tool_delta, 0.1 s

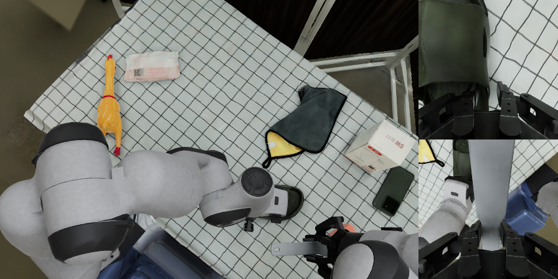R 212 854 -47, -45 89 3, 2 5 -100, 26. L 119 1196 32, 5 98 -18, -14 -18 -97, 27. Camera 1237, 0 98 21, 100 0 0

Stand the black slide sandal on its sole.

R500500500500500500475 L501499502500500500473
